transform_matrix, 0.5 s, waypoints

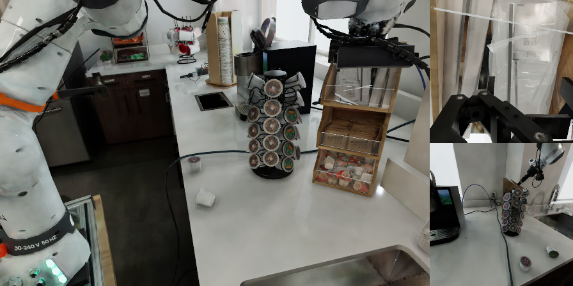R 810 -74 359, 49 48 -73, -71 71 -1, 75. Camera 181 -559 551, 35 80 -48, 90 -44 -8
matrix: -0.510 -0.705 0.492 0.810 -0.521 0.709 0.476 -0.074 -0.684 -0.014 -0.729 0.359; gripper: 0.075

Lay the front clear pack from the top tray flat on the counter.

matrix: -0.505 -0.697 0.509 0.820 -0.519 0.716 0.467 -0.068 -0.690 -0.028 -0.724 0.347; gripper: 0.076
